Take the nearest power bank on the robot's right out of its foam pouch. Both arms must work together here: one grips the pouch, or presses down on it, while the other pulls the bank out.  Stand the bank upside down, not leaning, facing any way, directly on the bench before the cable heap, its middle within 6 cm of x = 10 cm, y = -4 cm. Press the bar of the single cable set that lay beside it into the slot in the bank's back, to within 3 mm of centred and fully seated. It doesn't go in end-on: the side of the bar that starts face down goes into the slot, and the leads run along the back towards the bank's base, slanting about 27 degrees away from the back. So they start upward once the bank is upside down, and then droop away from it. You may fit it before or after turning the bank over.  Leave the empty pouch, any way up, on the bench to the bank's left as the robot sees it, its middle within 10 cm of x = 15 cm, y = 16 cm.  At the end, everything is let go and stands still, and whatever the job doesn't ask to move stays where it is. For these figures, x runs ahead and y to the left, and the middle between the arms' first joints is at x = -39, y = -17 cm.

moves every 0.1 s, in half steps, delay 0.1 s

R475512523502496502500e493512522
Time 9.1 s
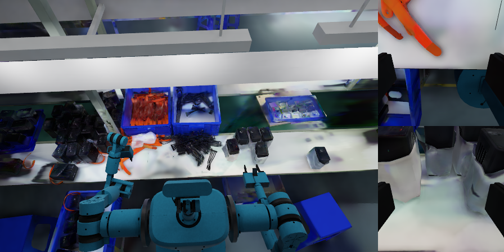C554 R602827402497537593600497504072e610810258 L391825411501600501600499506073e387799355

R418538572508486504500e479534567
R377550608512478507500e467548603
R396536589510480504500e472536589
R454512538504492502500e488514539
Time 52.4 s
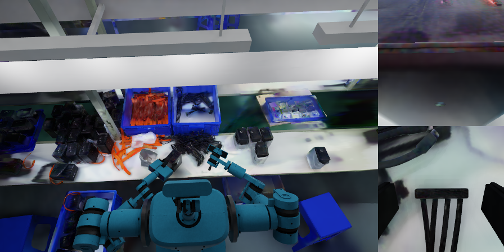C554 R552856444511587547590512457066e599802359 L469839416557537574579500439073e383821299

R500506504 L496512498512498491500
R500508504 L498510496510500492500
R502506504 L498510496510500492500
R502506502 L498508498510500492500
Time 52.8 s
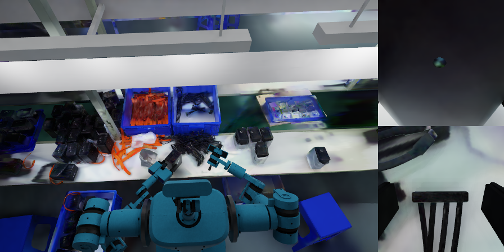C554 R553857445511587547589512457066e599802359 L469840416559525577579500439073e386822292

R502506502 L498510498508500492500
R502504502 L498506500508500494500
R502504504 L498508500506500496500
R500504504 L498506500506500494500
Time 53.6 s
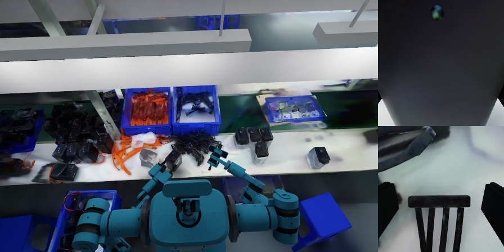C554 R553859446511587547589512457066e599802359 L468842415560510579580500439073e391822287

R500504502 L498504500504500498500
R500506502 L500504500508500494500
R502504502 L500506500508500494500
R502504502 L498506500506500494500
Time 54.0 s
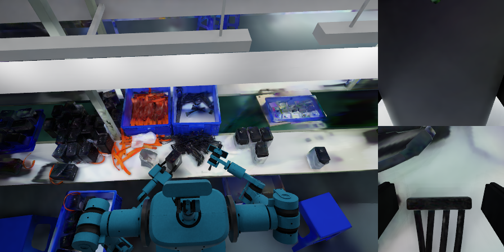C554 R553859446511587547589512457066e599802359 L468843415561505579579501439073e392822287

R500504502 L498504500506500494500
L500504500
hold
hold
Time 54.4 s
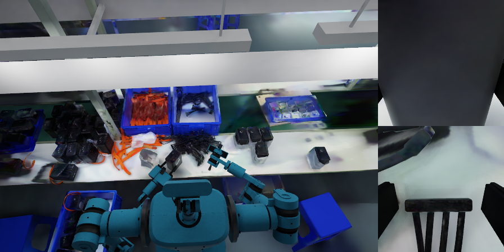C554 R553860447511587547589512457066e598802359 L468844414561500579579500439073e394822287

hold
hold
R500500500500498502471 L500500500500500500467
R500500500500500502471 L500500500500500500467
R502500500500500500483 L500500500500500500471
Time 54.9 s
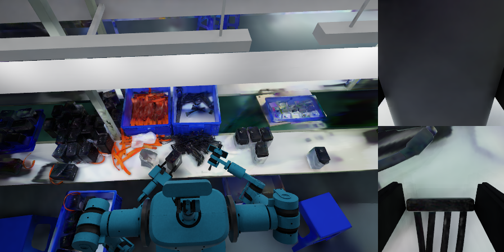C554 R553860447511587547590512458053e599802359 L468844415561500579579500439070e394822287

R500500500500498500488 L500500500500500500471
R500500500500500500488 L500500500500500500471
R500500500500500500488 L500500500
R498490496 L500496498
R498482490 L500490500
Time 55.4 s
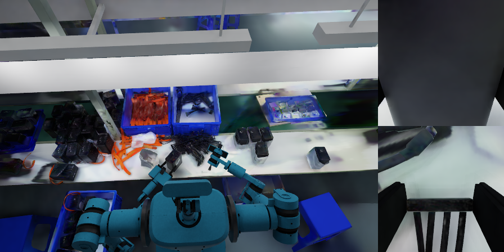C554 R553860447511587547590512458051e599802359 L468844415561500579579500439070e394822287

R497476488 L500492500
R497476488 L500494500
R497476488 L500492500
R497476486 L500492500
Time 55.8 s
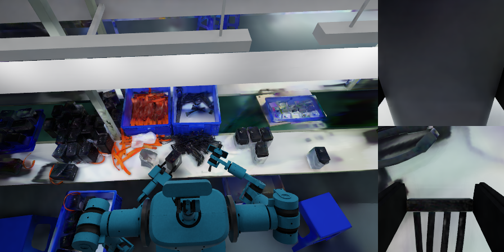C554 R552855444511588547590512458051e599802359 L467844414561501580580500439070e394822286

R496480490 L500492500
R498480492 L500494500
R498476490 L500494500
R497474488 L500494500
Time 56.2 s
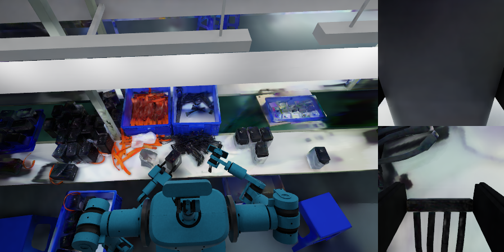C554 R552851441511588547590512458051e599802359 L467843414561501580580500439070e393822286

R497474488 L502494502
R496474490 L502494502
R496474490 L500492500
R498482492 L500494500
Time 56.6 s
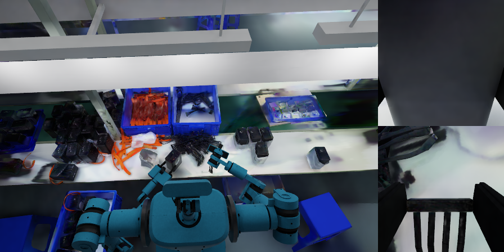C554 R552845439511588547590512458050e599802359 L467842414561501580580500439070e393822286

R498482496 L500494500
R498478496 L500494500
R498476498 L500494500
R500478498 L500494502
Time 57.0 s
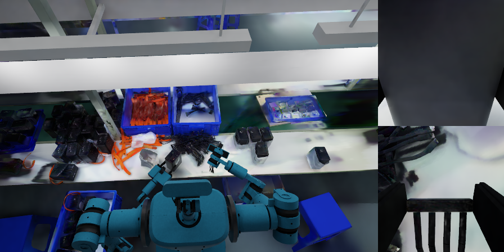C554 R551841437511588547590512458050e599802360 L467842414561501580580500439070e393822286

R500480498 L500494502
R498482498 L502494500
R498484498 L502496500
R500486498 L500496500
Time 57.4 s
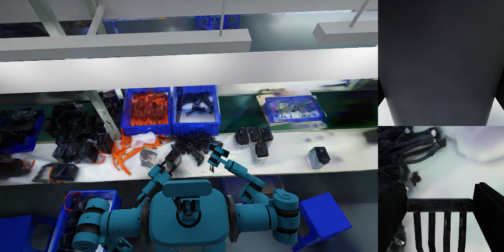C554 R551837437511588547590512458050e599801361 L467841414561501580580500439070e393822286

R500488498 L500496500
R498488500 L500496500
R498482498 L500484500
R500474496 L500474500
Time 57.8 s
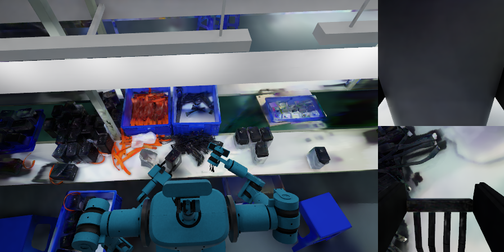C554 R551834436511588547590512458050e598800362 L467840414561501580580500439070e393822286

R500472496 L500472500
R498478498 L500478500
R498488500 L500490500
hold
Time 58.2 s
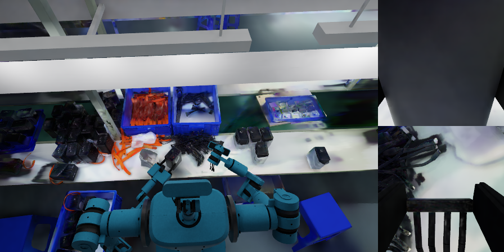C554 R551830436511588547590512458050e597799363 L467836415561501580580500439070e391822285

hold
hold
hold
R500500500503532516490 L500498500523500531490
R500500500508562532490 L500500500545500560490
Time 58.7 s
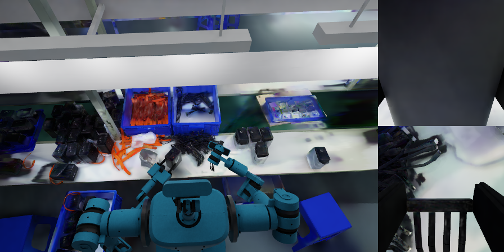C554 R551829436511587548587514453050e596799362 L468835414561501579579507439070e392822285

R496504498508568538490 L500500500551500564490
R496504498508568538490 L500500500551500564490
R496502498506570538490 L500500502551498566490
R498502496506570538490 L500502502551498566490
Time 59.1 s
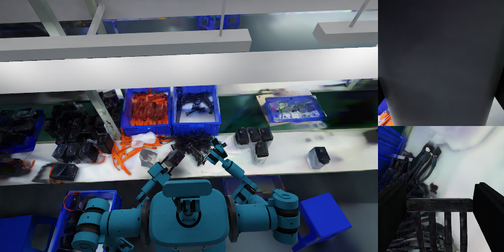C554 R551829436511587548546539420050e589803357 L468835414561501579561564453070e396822284

R498502498508568538490e477508483 L498502500549500566490
R496502498508568538490e483506487 L498500500549500566490
R500500500508568536490 L500500500551500566490
R498502498506568536490 L500500502551498564490
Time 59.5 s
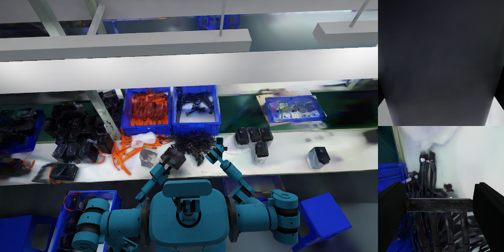C554 R551828436511587548486549414050e582805353 L468835414561501579516598486070e401822282

R496502496506568538490 L498500502549498564490
R496500498508570538490e486502491 L500500502549500564490e522498497
R496502498505538520490e506500502 L498500502528500535490
R502500500502506502490 L498500502506500506490
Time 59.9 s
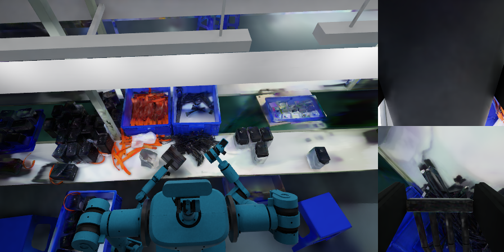C554 R551829436510588547435542437050e576806349 L468836414561501579471593521070e407822281

hold
hold
hold
hold
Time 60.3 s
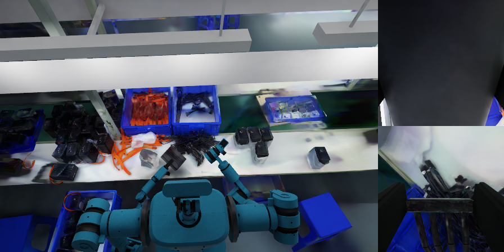C554 R551829436511587547434542438050e577806349 L468836414561501579469592523070e407822281

hold
R490498502500500502490e500498504
R460490502500496510490e499492512
R422480498501492518490e499486522
R392470491501490522490e497480530
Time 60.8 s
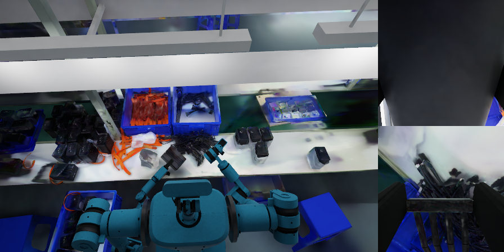C554 R545828436505588547433538436050e576805351 L468836414561501579469593522070e407822281

R373466478497488526490e496472538
R362466461493486526490e496468542
R365470444489486524490e494466542
R377476428485486521490e494464542
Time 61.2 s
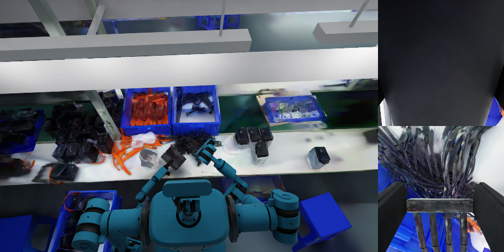C554 R517822429484589543433522429050e576799358 L468836414561501579469593523070e407822281

R394486419481486515490e496466538
R416494420482490509490e494466536
R437498427484492505490e497472528
R461500442486494503490e497478520
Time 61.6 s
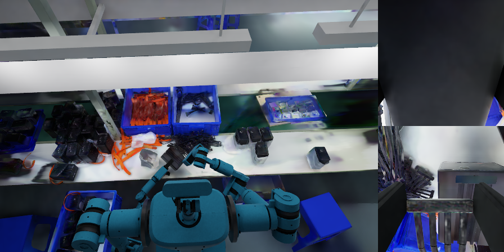C554 R496820412471591529438505422050e575793366 L468836414561501579469593522070e407822281

R480500465492498502490e499488512
R493500488e500494504
hold
hold
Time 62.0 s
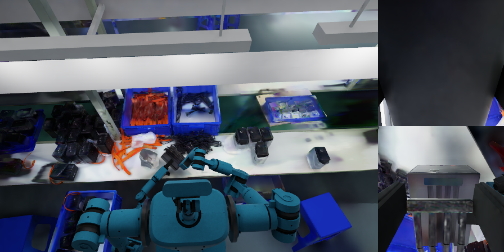C554 R492820405470592523439500421050e574790368 L468836414561501579469593522070e407822281

hold
hold
hold
R490520504e506498504
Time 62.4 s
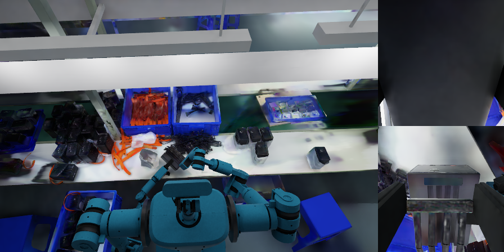C554 R492820405470592523439500421050e575790368 L468836414561501579469593522070e407822281

R473558513498498502490e514494509
R475568515e514494509
R494536508e506496504
R500506502
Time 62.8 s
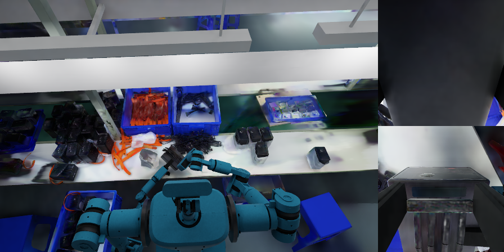C554 R487829407469592522440499420050e576789370 L468836414561501579469593523070e407822281

hold
hold
hold
hold
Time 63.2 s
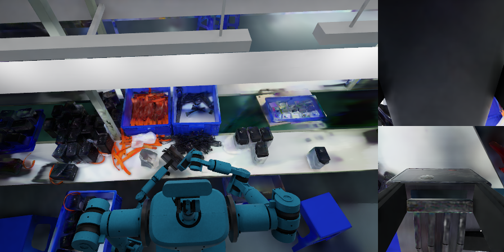C554 R487830407469592522440499420050e576789370 L468836414561501579469593523070e407822281

hold
R500506502498502500490
R498508504
R500506502
R500506502e511488515
